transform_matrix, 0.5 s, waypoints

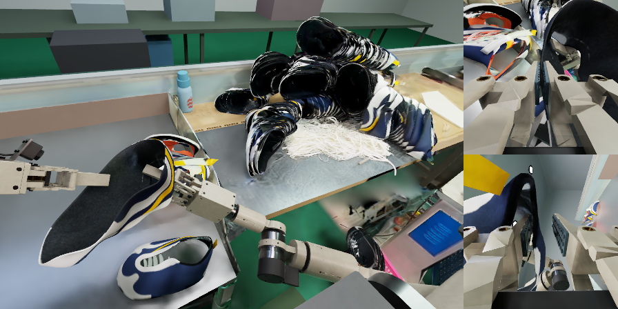R 493 -31 272, 51 76 40, 26 30 -92, 24. L 482 53 308, 15 -79 -59, -74 -49 46, 3. Base. Head -26 45. Camera 164 -25 632, 63 -37 -69, -43 -90 9
right matrix: 0.819 0.264 0.509 0.493 -0.571 0.302 0.763 -0.031 0.048 -0.916 0.398 0.272; gripper: 0.024
left matrix: 0.654 -0.740 0.154 0.482 -0.364 -0.487 -0.794 0.053 0.663 0.463 -0.588 0.308; gripper: 0.003
base: 0.000 0.000 0.000
head: -0.450 0.780

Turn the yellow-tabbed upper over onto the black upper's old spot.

right matrix: 0.819 0.267 0.508 0.468 -0.571 0.306 0.762 -0.072 0.048 -0.914 0.403 0.254
left matrix: 0.653 -0.742 0.153 0.481 -0.366 -0.485 -0.794 0.053 0.664 0.463 -0.588 0.308; gripper: 0.000
head: -0.448 0.778
